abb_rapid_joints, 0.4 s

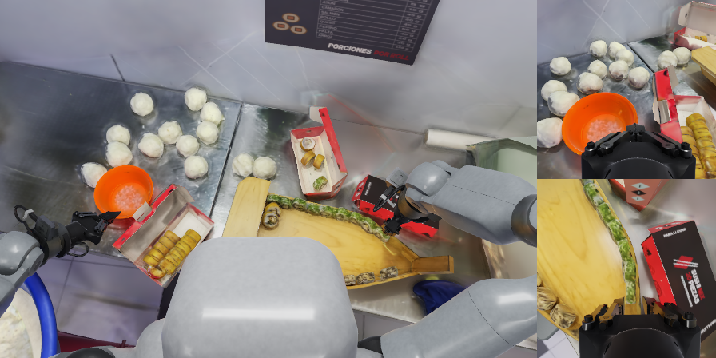R joints 87 49 -156 115 95 -28 -17, 373 -341 134, 7 6 -100, 74 -67 1, 29. L joints 144 -12 -86 -112 -59 13 21, 409 345 146, 61 -46 -64, -60 -80 0, 0. Camera -22 -46 1253, 43 1 -90, 0 -100 -1
T_ROB_R: MoveAbsJ [86.5,48.6,-156.1,114.6,94.5,-28.5,-16.5], vmax, fine, tool0;
T_ROB_R: g_MoveTo 28.9;
T_ROB_L: MoveAbsJ [144.0,-12.1,-86.1,-112.0,-58.8,13.0,21.3], vmax, fine, tool0;
T_ROB_L: g_MoveTo 0.0;

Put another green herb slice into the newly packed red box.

T_ROB_R: MoveAbsJ [82.0,49.0,-155.0,113.8,95.5,-26.2,-14.2], vmax, fine, tool0;
T_ROB_R: g_MoveTo 29.6;
